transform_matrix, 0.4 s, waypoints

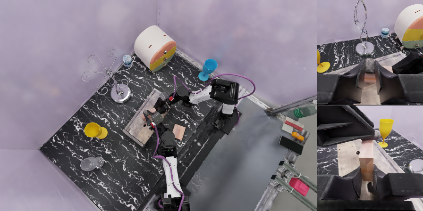R 359 5 165, 32 94 9, 95 -32 0, 21. L 370 38 239, 97 -25 1, -25 -97 0, 22. Camera 207 161 1056, 16 -23 -96, -79 -62 1
right matrix: -0.026 0.948 0.318 0.359 -0.084 -0.320 0.944 0.005 0.996 -0.002 0.088 0.165; gripper: 0.021
left matrix: -0.013 -0.246 0.969 0.370 0.006 -0.969 -0.246 0.038 1.000 0.003 0.014 0.239; gripper: 0.022

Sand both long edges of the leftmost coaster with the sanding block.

right gripper: 0.000
left matrix: 0.040 -0.557 0.830 0.344 -0.008 -0.830 -0.557 -0.015 0.999 0.015 -0.038 0.223; gripper: 0.000
